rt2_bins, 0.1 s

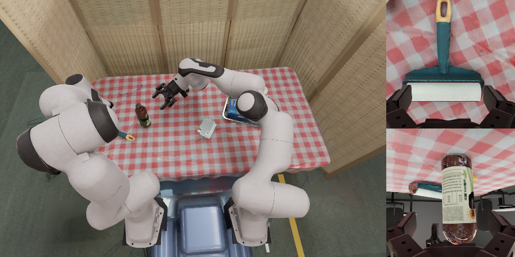R 559 211 125, -47 77 -43, -86 -51 2, 85. L 430 474 143, -1 0 -100, -92 39 1, 85. Camera -136 11 1120, 47 0 -88, -1 -100 0

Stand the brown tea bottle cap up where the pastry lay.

0 128 128 128 128 128 128 0 128 128 128 128 128 128 1
